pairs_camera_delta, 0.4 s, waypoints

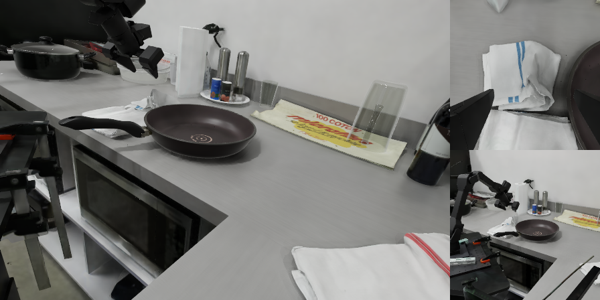R -245 -235 789, 20 49 85, 86 32 -39, 85. Camera 309, 14 -89 -43

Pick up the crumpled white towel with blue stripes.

position x=+17 y=+68 z=+89 rotation rx=-1.5 ry=-2.1 rz=-0.1
